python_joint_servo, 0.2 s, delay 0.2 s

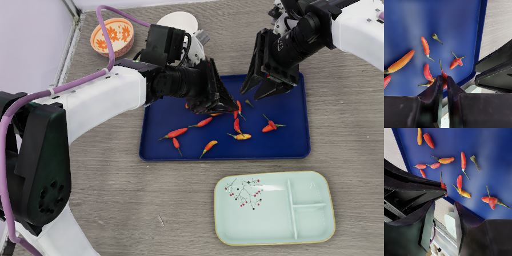R joints 29 132 114 -45 -32 39, 396 42 96, 6 65 -76, -1 -76 -65, 28. L joints -16 109 68 -14 29 -34, 380 87 66, 34 -61 -72, 1 -76 65, 7. Camera 0 0 704, 44 22 -87, 10 -97 -20
right.servo_j([0.510, 2.312, 1.982, -0.791, -0.553, 0.677])
right.gripper.move(0.028)
left.servo_j([-0.287, 1.897, 1.184, -0.252, 0.512, -0.589])
left.gripper.move(0.007)

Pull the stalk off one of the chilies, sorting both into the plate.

right.servo_j([0.518, 2.361, 2.044, -0.802, -0.555, 0.686])
left.servo_j([-0.287, 1.897, 1.184, -0.251, 0.513, -0.590])
left.gripper.move(0.004)
